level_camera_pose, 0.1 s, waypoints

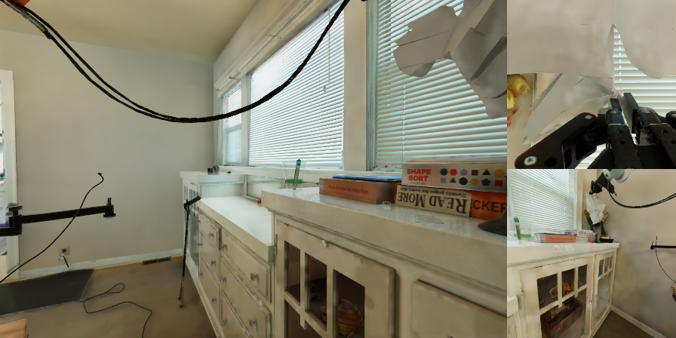R 396 -324 473, 85 41 32, -36 2 93, 11. Camera 114, 0 3 100, 100 1 0
R599419368585541532464502593011

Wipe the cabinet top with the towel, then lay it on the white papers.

R614421356586541529468501595000
